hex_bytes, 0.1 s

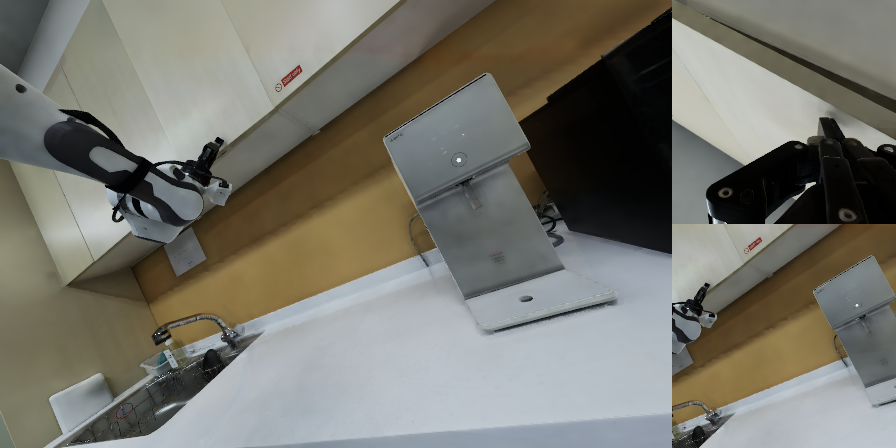R -202 -419 663, 61 -68 41, -61 -8 79, 0. Camera 274, 2 -3 100, 89 45 0

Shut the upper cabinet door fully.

80A80A8088097FA803FE2
